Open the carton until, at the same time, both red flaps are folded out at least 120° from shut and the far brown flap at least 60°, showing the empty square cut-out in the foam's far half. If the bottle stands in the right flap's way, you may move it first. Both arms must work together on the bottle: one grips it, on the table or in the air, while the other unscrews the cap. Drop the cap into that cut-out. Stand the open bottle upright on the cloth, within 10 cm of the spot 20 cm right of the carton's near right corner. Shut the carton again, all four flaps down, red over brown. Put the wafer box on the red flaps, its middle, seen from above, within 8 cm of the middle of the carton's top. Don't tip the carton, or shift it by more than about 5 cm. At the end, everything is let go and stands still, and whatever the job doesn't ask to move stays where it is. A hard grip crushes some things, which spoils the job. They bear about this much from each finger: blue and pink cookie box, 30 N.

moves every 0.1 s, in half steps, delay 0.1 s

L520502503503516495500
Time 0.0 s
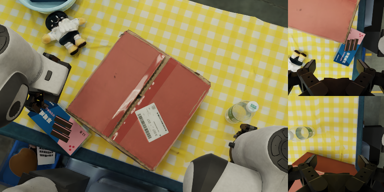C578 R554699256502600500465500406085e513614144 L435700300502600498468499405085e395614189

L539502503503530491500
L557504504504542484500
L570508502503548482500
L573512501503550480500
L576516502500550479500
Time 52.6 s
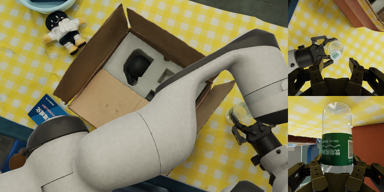C578 R577746294457531585411499455056e547622220 L578704290499600500480500598055e466637246

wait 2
L500524500
L502550499
L499566498
L497574497
L492568494
L490556495
L488536495
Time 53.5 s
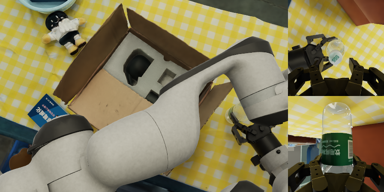C578 R576746293457531585411499455056e547622220 L580715291499600500480500598055e468640247

L486520496
L486508496
L487502498
L487500498500498500460
L487500498500498500460
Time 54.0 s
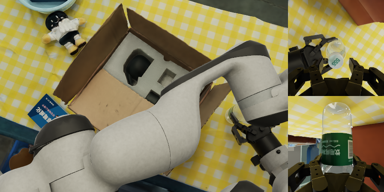C578 R576746293457531585411499455056e547622220 L580719291499600500481500598054e468640247

L486500496500498500460
L486498496498498501461
L487496498498498501470
L489496497499498502470
L489496497499498502470
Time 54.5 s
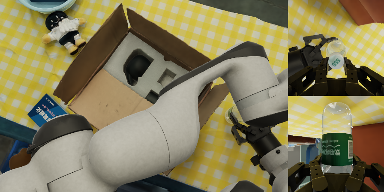C578 R576746293456531584411499454056e547622220 L579719291500600500480500598030e467639247

R504500499 L491496497
R506500500 L493496496
R506500500 L494496495
R508500500 L495496497
R508500500 L495496497499462502490
R508500500 L495496497499424502490
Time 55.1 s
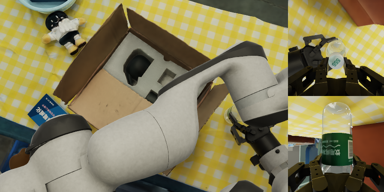C578 R575746293456531584411499453056e547622220 L579719291500600500478500598030e467639247

R508500500 L497496497498394501490
R508500500 L496496495498382501490
R508500500 L498496494498376501490
R508500500 L500496492498376499490
R508500500 L500498492496374499490
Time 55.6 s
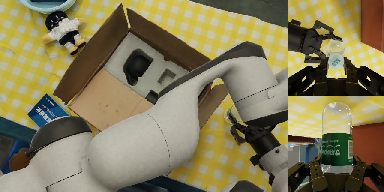C578 R575746293456531584412499453056e547622220 L578719292499600501421498562030e467638246

R508500500 L501498489496374499490
R508500500 L503498489495374497490
R508500500 L505500488498376499490
R506500500 L505504488498376499490
R504500501 L505506490496376499490
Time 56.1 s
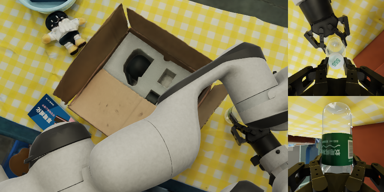C578 R576746293456531584411499454056e547622220 L577718292499600501401500483030e468638243

L505508490496374499490
L506508492496374499490
L508510493498376499490
L508510493498376499490
L511510495499376498490
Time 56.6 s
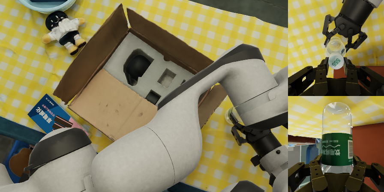C578 R576746293456531584411499454056e547622220 L576718292499600500446500416030e468637240

L511510497499376498490
L511510497499376498490
L510510499499376498490
L511512501500376500490
L511514503500376500490
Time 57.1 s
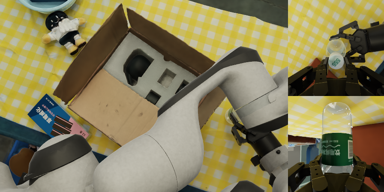C578 R576746293456531584411499454056e547622220 L575717290500600500527500404030e469637238

L511516503500414500490
L510516505501452502490
L510510505501480502490
L510504505501492502490
L510492505
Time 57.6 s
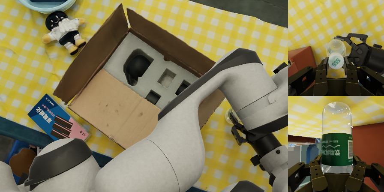C578 R576746293456531585411499454056e547622220 L575717290501600500566499425030e469637236

L510482505
L511462503
L511446503
L513454502
R496500499 L525468501
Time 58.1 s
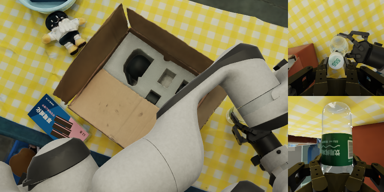C578 R577746293458531585410499456056e547622220 L573712290498600499567500426030e469637236

R490500501 L533486499503502495490
R490500501 L535498498503502495490
R490500501 L535502498505502494490
R490500501 L535502498505502494490
R490500501 L535502498505502494490
R490500501 L535500500505502494490
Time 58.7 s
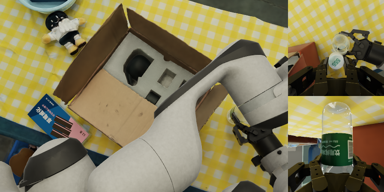C578 R578746293458531585410499456056e547622220 L573710290498600499567500426030e468636236

R490500501 L532498501503502495490
R490500501 L522496504
R491500498 L512494505
R493500498 L502494506
R495500497 L497496503
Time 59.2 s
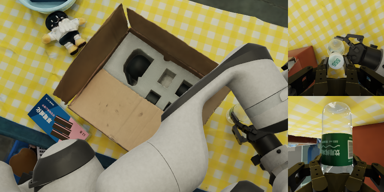C578 R577746294458531585410499456056e547622220 L577710290500600501567500425030e471639236

R496500495 L494496500
R496500495 L493498498
R497500497 L494500495
R497500497 L494500495
R497500497 L494500495
L493500498
L493500498
L495500497
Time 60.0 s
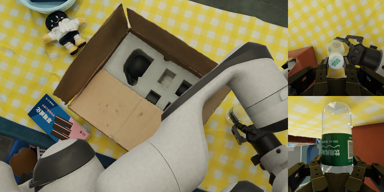C578 R576746294457531585411499455056e547622220 L577710291500600501567500426030e471639236

L496498495
L496498495
L498498494
L497498497
L498498499
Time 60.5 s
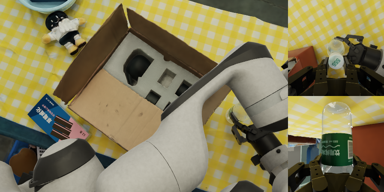C578 R576746294457531585411499455056e547622220 L577710290500600500566500425030e471639236

L496498499
hold
hold
hold
hold
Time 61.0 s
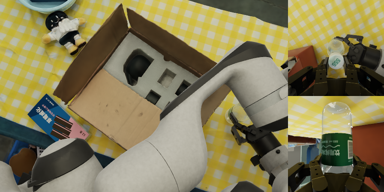C578 R576746293457531585411499455056e547622220 L577709290500600499566500425030e470638236

hold
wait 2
L493472498504512499490
L483444493508524500490
L477432492508528500490
L466416489511532503490
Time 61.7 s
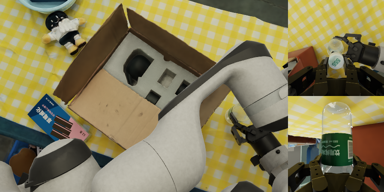C578 R576746293457531585411499455056e547622220 L576706290501600500561499421030e469637236

L459412489514536504490
L460422491514534504490
R497478490 L455420490514538504490
R494456481 L450414492514542506490
R484446461500494500490 L435422499516546506490
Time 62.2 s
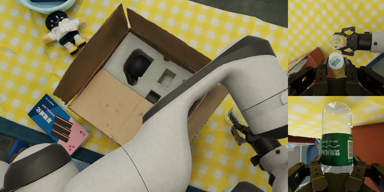C578 R576746293456532584411499454056e547622219 L571690287503600504542503409030e461628233

R480436447502490501490 L423430506518548505490
R475438437505482503490 L409456517516548504490
R474448428505476503490 L403476525515546502490
R480456441507480502490 L416494525513536502490
R480462439509478503490 L414504526513536502490
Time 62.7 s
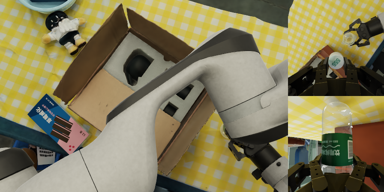C578 R569743280445535576418498443056e546617211 L558678289504599510512510401030e448618231

R475468437509474502490 L412506528515536502490
R477470444509476502490 L424504527515532500490
R478470442509476502490 L419502530514534498490
R475468437509474502490 L412498535514536498490
R480468446509478502490 L420498534512532498490
